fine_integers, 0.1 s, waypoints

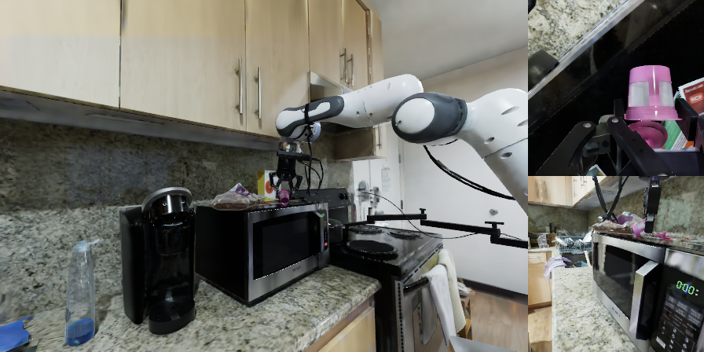R 651 -273 324, 11 6 -99, 81 58 12, 51. Camera 309 520 373, 48 -88 4, -88 -48 -2
65051,-27296,32400,14071,27267,1551,5138

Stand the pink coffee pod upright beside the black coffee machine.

63699,-26880,34408,14127,27254,1531,1135
